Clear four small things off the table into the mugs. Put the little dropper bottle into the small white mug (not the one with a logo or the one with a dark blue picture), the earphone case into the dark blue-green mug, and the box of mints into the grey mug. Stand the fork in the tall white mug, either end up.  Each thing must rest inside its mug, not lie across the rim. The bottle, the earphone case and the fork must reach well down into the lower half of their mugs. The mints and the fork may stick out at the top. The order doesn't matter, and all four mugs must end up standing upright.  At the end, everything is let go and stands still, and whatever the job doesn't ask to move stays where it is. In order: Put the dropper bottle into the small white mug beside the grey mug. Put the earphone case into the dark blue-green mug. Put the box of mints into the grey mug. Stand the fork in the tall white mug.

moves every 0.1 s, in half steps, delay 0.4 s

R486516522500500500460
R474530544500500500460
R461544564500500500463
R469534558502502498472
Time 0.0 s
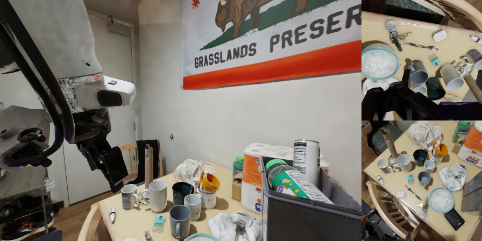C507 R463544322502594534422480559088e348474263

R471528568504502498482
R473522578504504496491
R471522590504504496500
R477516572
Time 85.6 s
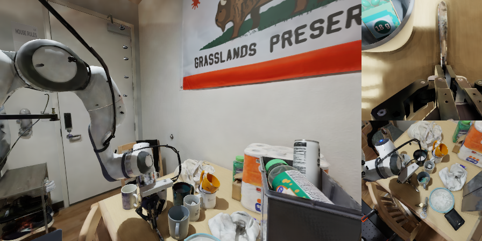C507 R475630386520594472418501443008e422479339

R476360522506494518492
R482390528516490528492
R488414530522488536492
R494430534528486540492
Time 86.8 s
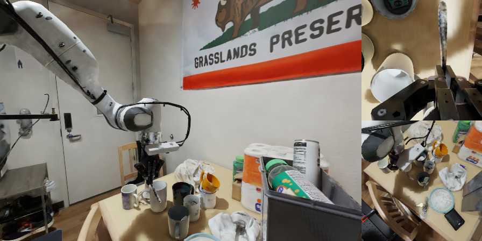C507 R470586394493600497424493436008e403462319

R507474596544480540492
R509482578534484530492
R511486576534484528492
R509488574534486528492
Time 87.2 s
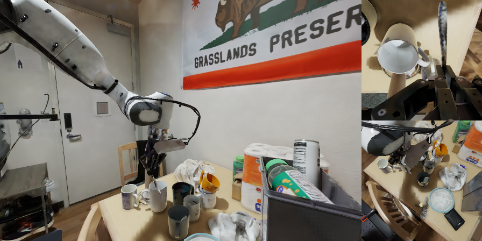C507 R469579401476596513429492430008e406463319

R507486574534486526492
R509486562528488520492
R509488556526488518492
R507490552524490516492
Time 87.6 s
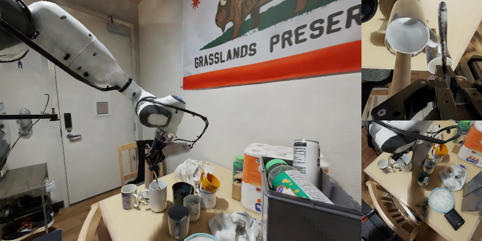C507 R469578408463590525434493425008e412466321

R505490550524490516492
R505492548524490516492
R507492548524490516492
R507492548524492516492
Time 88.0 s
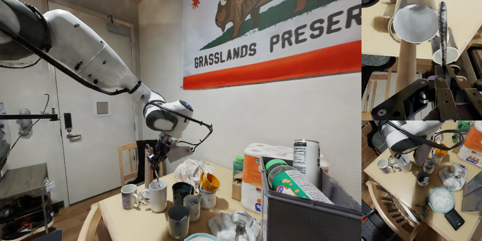C507 R470579413456584531437495423008e418469323

R508490544522492514492
R508486538518494512492
R508482534516494508492
R506478532516494508492
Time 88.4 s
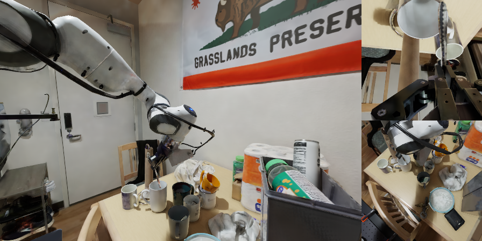C507 R470580416451580534438496421008e421471324

R504476530516494508492
R504478530514494508492
R508484524512496506492
R508492516508498502492
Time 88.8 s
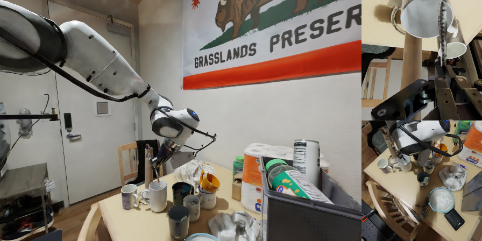C507 R470581417449578536439497421008e423473324

R504496510
hold
hold
hold
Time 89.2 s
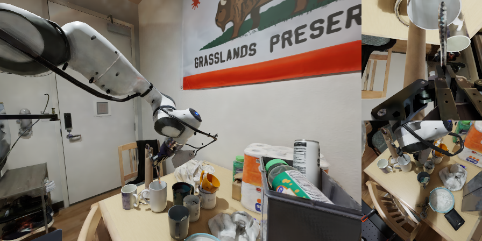C507 R471579420446575539440499420008e425474325

hold
R498500496
R498500496
R498500496
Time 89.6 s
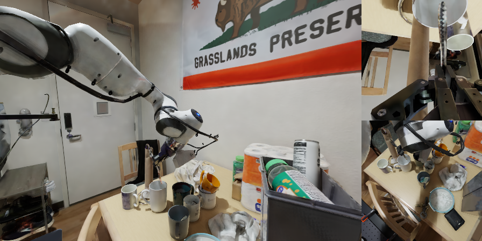C507 R471579421446574540441500419008e426475325

R498500496
R498500496
R498500496
R498500496
R498500496
R498500496
R498500496
R498500496
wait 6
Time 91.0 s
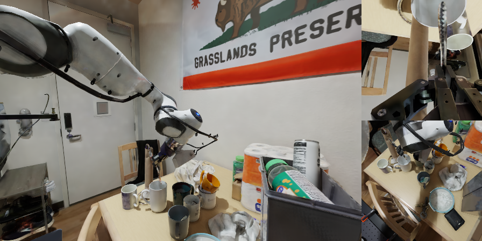C507 R471578421446574540441500419008e426475325

R508510504
R514518506
R514538506
R512558508
R510574510
R508584510
R508586510
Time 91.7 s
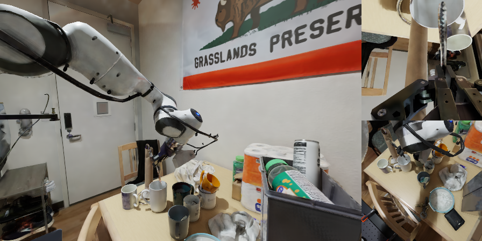C507 R471579420446574540441500420008e426475325

R508584508
R508580508
R508572510
R508558510
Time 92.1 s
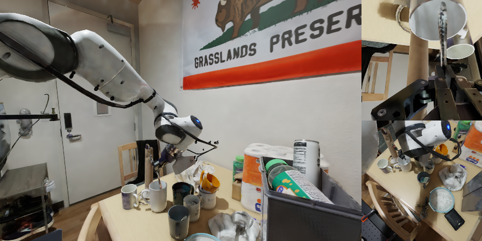C507 R471587420447575540439499420008e428477326

R508550512
R508544512
R508540512
R508536512
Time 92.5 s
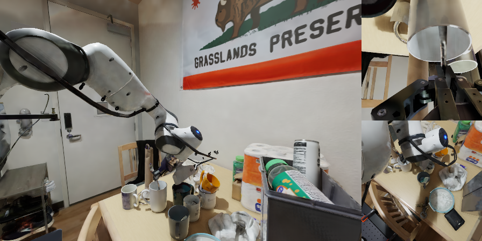C507 R471597420446575539440498420008e432481328

R510534512
R510528514
R506528512
R502526510
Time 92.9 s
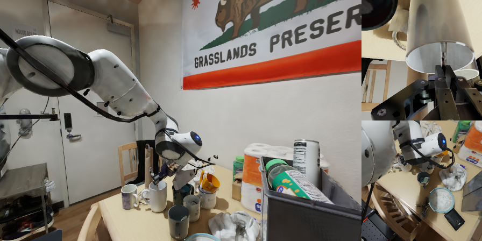C507 R471602420446575539440498420008e433483329

R502524508
R502520508
R504516510
R504514510
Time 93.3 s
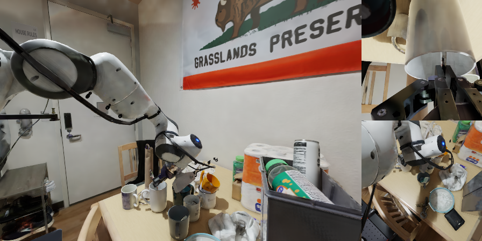C507 R471605420446575539440498420008e434484330

R504514510
R504512510
R504508508
R504504508
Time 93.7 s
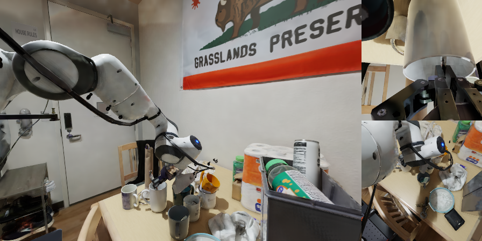C507 R471606419446575539440498420008e435484330

R506498508
R506496506
R504496504
hold
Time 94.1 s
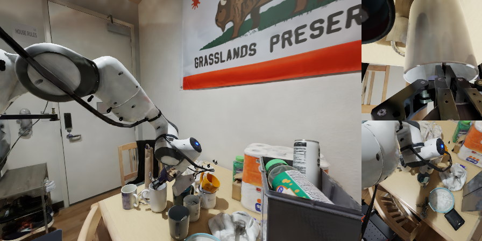C507 R471608420446575539441500420008e435485330

hold
hold
hold
hold
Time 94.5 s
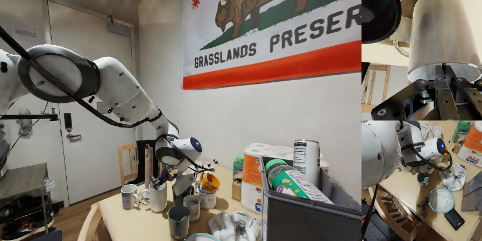C507 R471607421447575540441501420008e436486331

hold
R498498500500500502520
R498498500500500502520
R498498500500500502519
R498498500500500502510
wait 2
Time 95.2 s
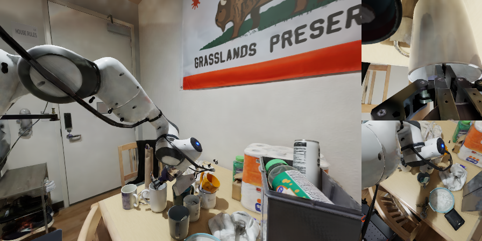C507 R472608421447575540441501420013e436486331

hold
hold
hold
hold
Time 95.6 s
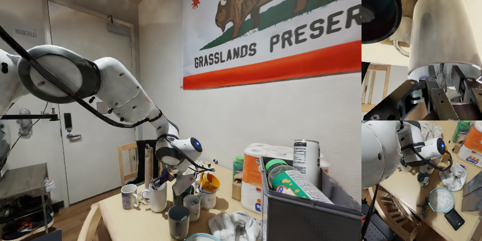C507 R471607421446574540441500419028e436486331

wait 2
R500472498
R500444498
R500420498
R500402496
R500410488
R498424480
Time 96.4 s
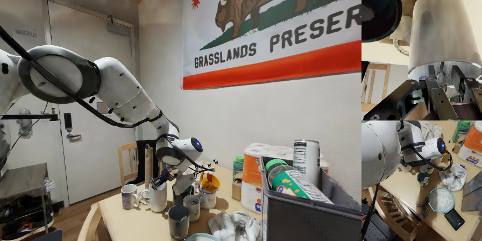C507 R471606421446574540441500419028e435486330

R500440468
R502452460
R505456450
R505458442
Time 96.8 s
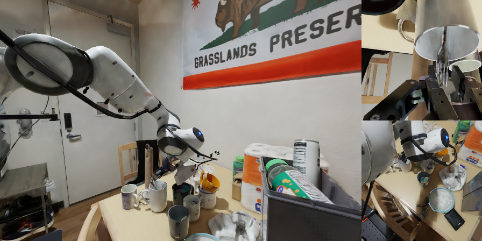C507 R472595422445573541441500420028e433482328

R507456436494498498500
R507456430494498496500
R501470442494498494500
R494484456494498494500
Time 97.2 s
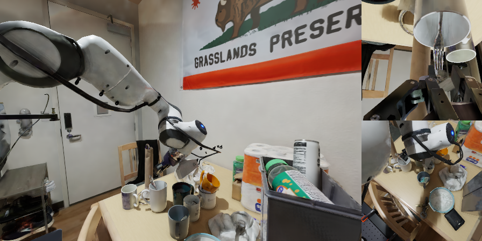C507 R474587419445572542440501420028e431479326

R488496466494496494500
R484502472494496494500
R486504474494496494500
R486504474494496494500
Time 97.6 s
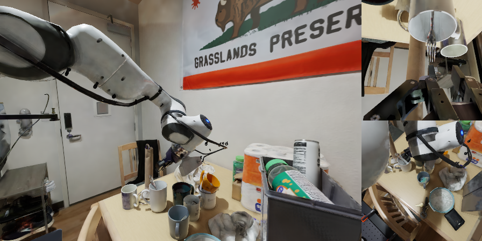C507 R477581414445572542439500421028e429476323

R490500478496496494500
R494500486498498496500
R500500492
hold
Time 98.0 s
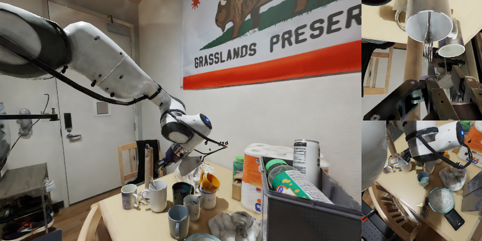C507 R477581412445572541440500420028e428476322

R504504502
R504506504
R504506506
R504504506
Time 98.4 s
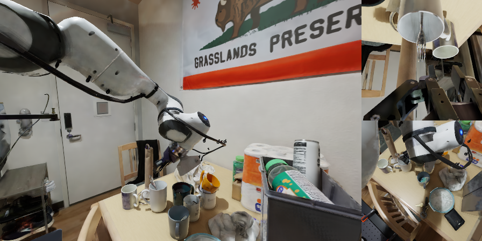C507 R475580409445574540441499419028e426474321

R504504506
R504504506
R504504504
R502502504
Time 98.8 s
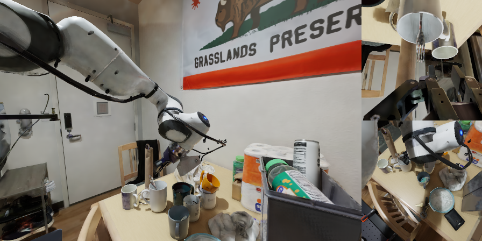C507 R475581409445574539441500419028e426474321

R502502502
R502502504
R502502504
R502502504
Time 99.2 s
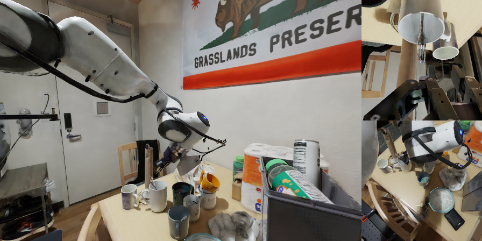C507 R475581409446574540441500419028e426474321

R502500504
R502498504
R502496504
R502496504
R502496502
R502498502
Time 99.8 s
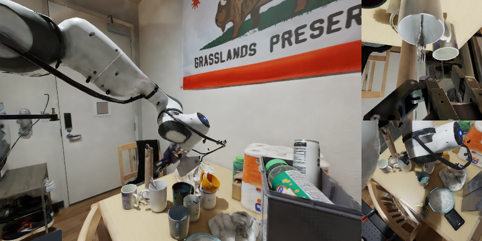C507 R475581409446574539441500419028e426474322

hold
hold
hold
hold
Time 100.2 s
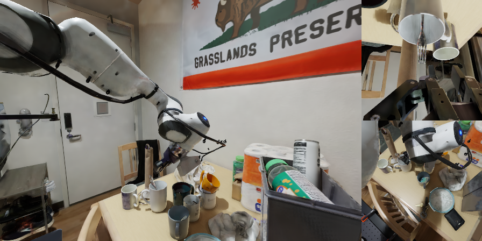C507 R476581410446574540441500419028e426474322

hold
hold
hold
hold
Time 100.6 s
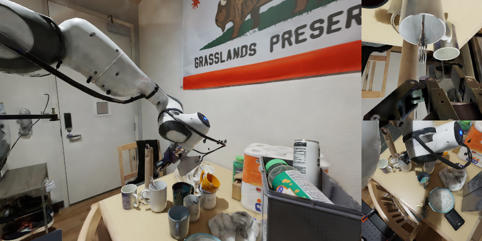C507 R476581410446574540441500419028e427474322

done
